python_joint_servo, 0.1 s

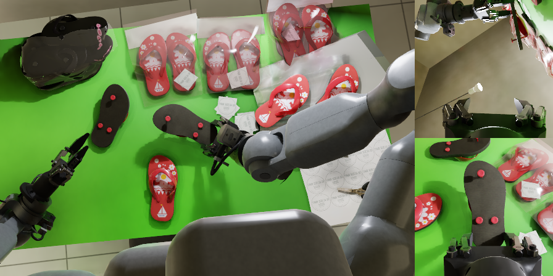R joints 24 56 -111 118 90 -9 36, 339 -22 46, 33 37 -87, 84 -53 9, 57. L joints 59 -26 35 -73 61 18 -83, 329 264 161, 61 -75 26, 53 14 -84, 81. Camera 114 0 1339, 16 -2 -99, -10 -100 0
right.servo_j([0.414, 0.977, -1.931, 2.068, 1.570, -0.160, 0.633])
right.gripper.move(0.057)
left.servo_j([1.034, -0.456, 0.613, -1.275, 1.060, 0.320, -1.455])
left.gripper.move(0.081)

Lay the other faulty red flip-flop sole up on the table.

right.servo_j([0.391, 0.987, -1.936, 2.043, 1.557, -0.146, 0.627])
right.gripper.move(0.044)
left.servo_j([1.040, -0.457, 0.606, -1.275, 1.064, 0.318, -1.453])
left.gripper.move(0.082)
